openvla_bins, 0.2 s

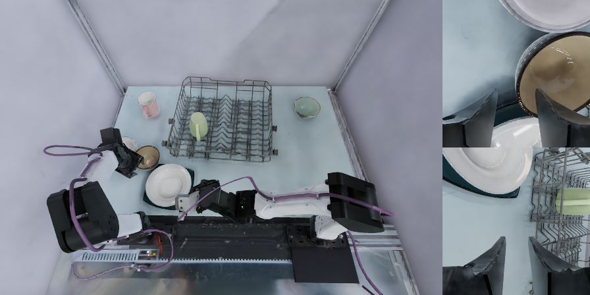R -66 136 764, -65 -17 74, -2 -97 -25, 24. L -343 82 878, -16 18 97, 50 -84 23, 41. Camera 855, -2 -51 -86

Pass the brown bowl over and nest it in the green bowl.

128 128 128 128 128 128 74 128 129 131 128 128 128 128
